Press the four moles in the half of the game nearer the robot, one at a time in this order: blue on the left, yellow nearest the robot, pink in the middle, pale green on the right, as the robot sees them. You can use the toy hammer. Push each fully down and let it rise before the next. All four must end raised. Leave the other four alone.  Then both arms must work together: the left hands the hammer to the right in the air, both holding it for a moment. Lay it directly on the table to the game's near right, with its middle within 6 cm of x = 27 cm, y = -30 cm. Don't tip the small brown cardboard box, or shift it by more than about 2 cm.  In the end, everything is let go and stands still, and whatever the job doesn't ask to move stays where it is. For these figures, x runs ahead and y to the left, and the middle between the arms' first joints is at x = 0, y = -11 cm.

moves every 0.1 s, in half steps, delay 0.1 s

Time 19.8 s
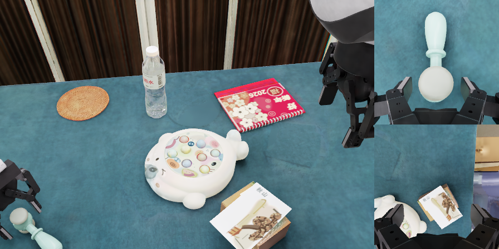C546 R557589336501600499509499400085e565504219 L412657330526595482442500418062e426503278

R500500500500500500490 L502500500500500500460
R500500500500500500490 L502500500500500500460
R500500500500500500493 L502500500500500500460
L500500500500500500460
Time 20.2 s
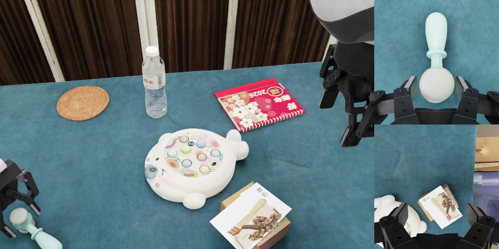C546 R557589336501600499509499400075e565504219 L412657331526595482442500418045e426503278

L500500500500500500460
L500500500500500500465
L500486500500500500465
L500472500500500500465
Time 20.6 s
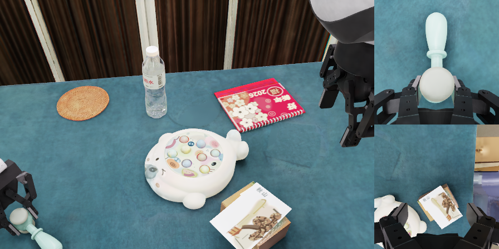C546 R557589336501600499509499400075e565504219 L412656331526595482442500418035e427502277

L506446499
L510432497498498500490
L510442497
L531460493498492500490
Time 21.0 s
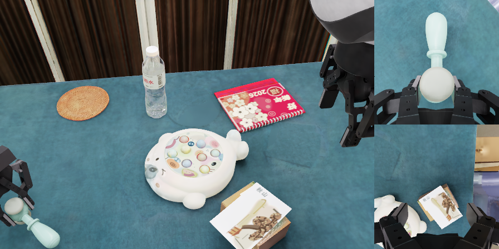C546 R557589336501600499509499400075e565504219 L414646331526595483443501418035e429499268

L553474493498488500490
L563474494500488500490
R496504500500500502500 L563480496500486502490
R492510497500500504500 L561492494500484500490
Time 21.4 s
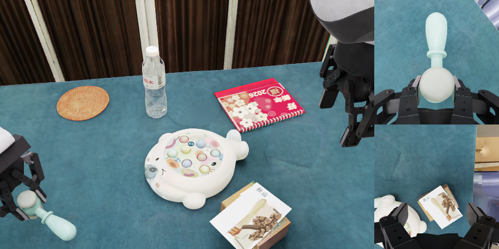C546 R557589336501600499509499400075e565504219 L424639330527595485450500413035e433497259

R490514497499498506500 L573500495500484500490
R494510497 L548498499500490500490
R486516497499498508500 L545496496500490500490
R476526494499498514500 L555496497500486500490
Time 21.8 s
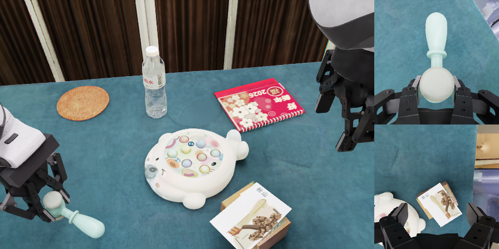C546 R556591335498600499510499400075e565504219 L436639329529595487459500409035e437496255

R473536491498498516500 L577496493500484500490
R484524496499498510500 L553496497500490502490
R478526496499498512500 L542496498502490500490
R469536491498498518500 L552496499500484500490
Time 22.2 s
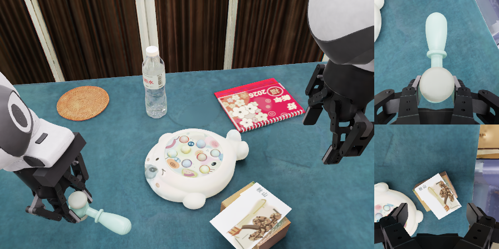C546 R551597334489599497511499401075e567504220 L448638328530595490468500405035e439496251

R465550489498496522500 L577496493500484500490
R478532494501498514500 L553496497500490500490
R478526496501498512500 L544496498502490500490
R473532493499496514500 L553498497500486500490
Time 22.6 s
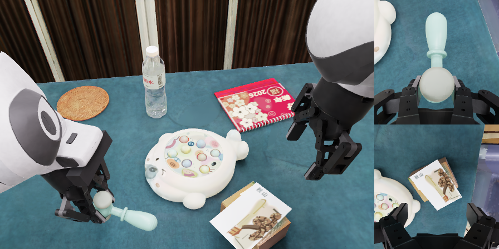C546 R546605332477597496513499401075e570503222 L460637327531595493477500403035e441496248

R467548489498496518500 L579496494500484500490
R480532496499498512500 L551496497500490500490
R482524498501500508500 L542496500500490500490
R480526496499500508500 L555496497500484500490
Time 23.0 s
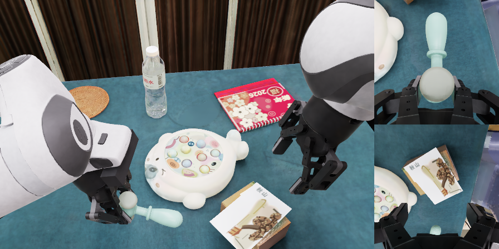C546 R541612330469595495515499401075e572501226 L471637327531595496486500401035e442496247

R476542494499498508500 L579496496502484500490
R486530499 L553498497500490500490
R486522501502500504500 L544498500500490500490
R486524499 L556498501498486500490
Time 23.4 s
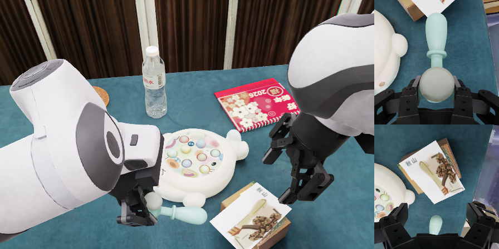C546 R537618329465594494516500401075e573500231 L483636326531595499496500400035e444496246

R484536496500500504500 L581496496500484500490
R490524499 L553500497500490500490
R490520501 L544498500500490500490
R488524501 L556498499498484500490
